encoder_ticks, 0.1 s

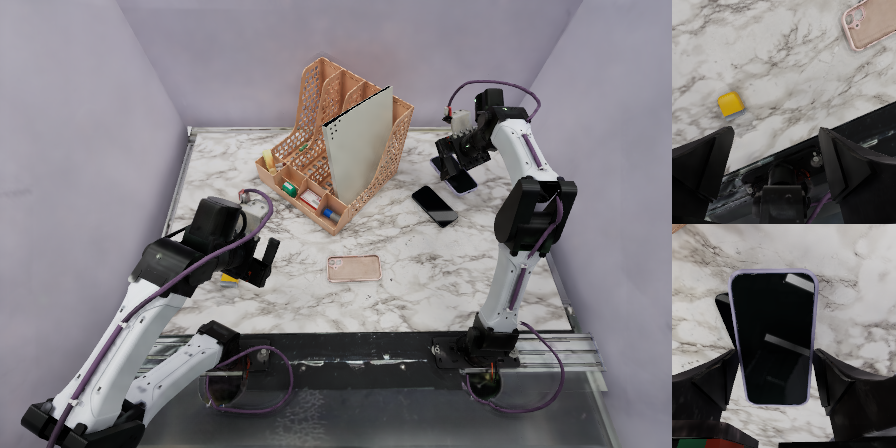R joints -3 124 117 -61 -12 -25, 479 -311 122, 36 19 -91, 41 -91 -2, 75. L joints -25 49 58 -65 0 0, 169 227 194, 50 -24 -83, -44 -90 0, 85. Camera -110 44 851, 49 -1 -87, -1 -100 0
2010,3463,3377,1354,1910,1760,75,1758,2602,2709,1308,2052,2053,85

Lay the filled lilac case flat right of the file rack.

1972,3509,3455,1350,1936,1806,34,1758,2602,2709,1308,2052,2053,85
